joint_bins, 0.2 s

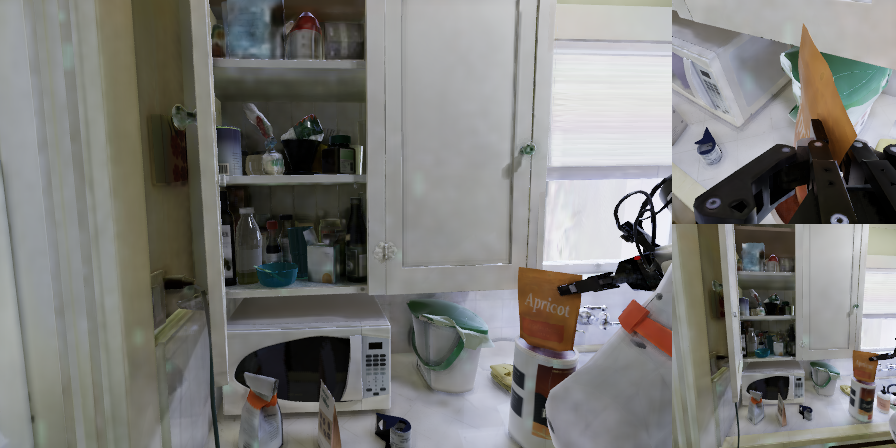R joints -15 -20 -64 -138 54 113 68, 271 -404 382, 87 22 -44, 17 -97 -16, 5. Camera -79 425 611, 85 -52 -10, -52 -85 -1

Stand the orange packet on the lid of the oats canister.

128 128 128 128 128 127 128 0
